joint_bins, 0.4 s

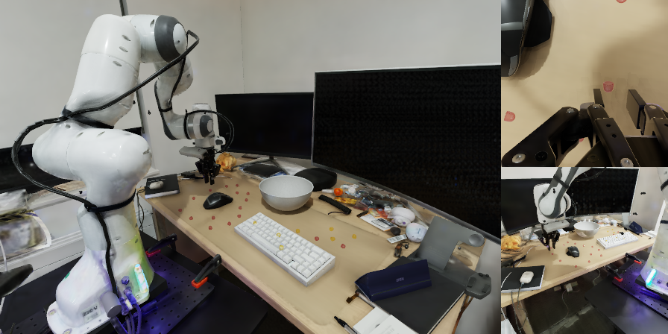R joints 17 29 6 -118 -7 146 27, 544 232 52, 0 0 -100, -1 100 0, 31. Camera -217 -560 503, 76 56 -34, 58 -81 -4

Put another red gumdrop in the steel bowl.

129 132 127 130 128 131 128 89
